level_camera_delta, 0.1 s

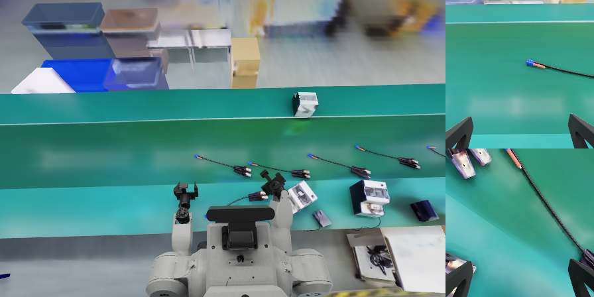R 283 1178 430, -1 82 58, 76 -37 53, 89. L -215 1164 411, -3 34 94, 100 1 2, 89. Camera 1290, 0 87 49, 100 0 0

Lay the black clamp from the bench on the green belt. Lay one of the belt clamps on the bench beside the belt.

R498500498499496499496 L506501503499503502500
